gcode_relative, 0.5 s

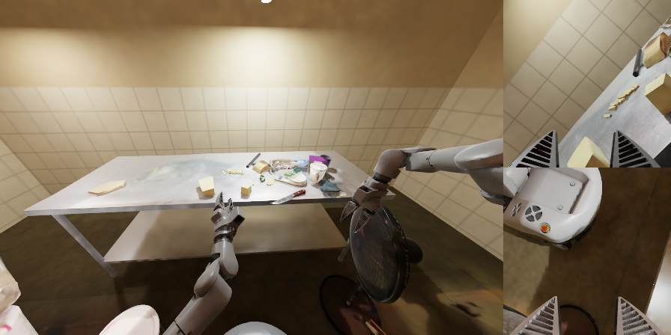R 481 -443 93, -12 27 -96, 91 40 0, 54. L 610 139 157, 99 11 -4, 4 -65 -76, 54. Base. Camera 47 24 659, 86 -3 -50, -3 -100 0

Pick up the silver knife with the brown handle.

T1 G91 G1 X0.0 Y0.0 Z0.0 A0.0 B0.0 C0.0 S55.2
T2 G91 G1 X0.0 Y0.0 Z0.0 A0.0 B0.0 C0.0 S54.7
M100 (base) 23.6 7.0 0.0
